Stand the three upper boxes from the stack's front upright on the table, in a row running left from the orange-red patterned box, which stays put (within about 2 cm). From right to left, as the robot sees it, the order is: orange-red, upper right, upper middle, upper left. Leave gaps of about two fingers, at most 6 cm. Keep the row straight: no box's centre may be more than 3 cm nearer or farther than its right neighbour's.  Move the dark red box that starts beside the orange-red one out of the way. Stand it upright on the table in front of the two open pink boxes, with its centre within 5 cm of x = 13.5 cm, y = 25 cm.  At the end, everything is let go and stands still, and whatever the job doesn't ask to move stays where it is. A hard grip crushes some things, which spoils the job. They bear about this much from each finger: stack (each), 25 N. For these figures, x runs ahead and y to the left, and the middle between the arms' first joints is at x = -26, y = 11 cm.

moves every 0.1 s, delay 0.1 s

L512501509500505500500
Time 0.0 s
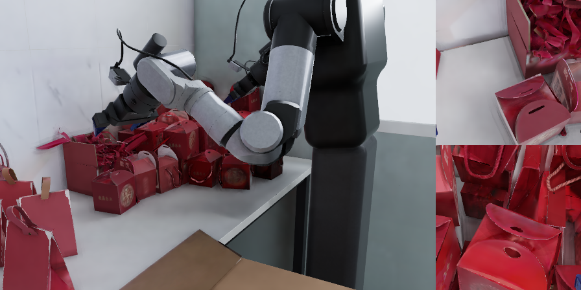C515 R506561630427558536541496591103e599556580 L432559511442556559572502569104e522548443

L525501518500510500500
L525502517500509499500
L525502517500509499500
L529502520499511500500
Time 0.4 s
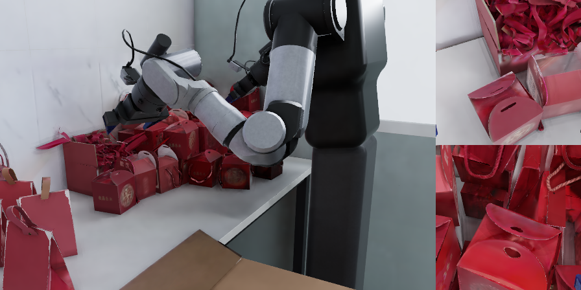C515 R506561630427558536541496591103e599556580 L441560518451556567581501559104e523548442

L531503521499512500500
L520502514500508499500
L520502513500507499500
L527502518500510500500
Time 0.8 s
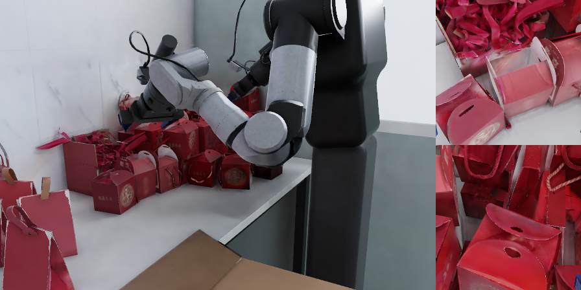C515 R506561630427558536541496591103e599556580 L450560524459557572587501549104e524548442

L531502522500512500500
L520502514499508499500
L520501514499508499500
L526501519500510500500
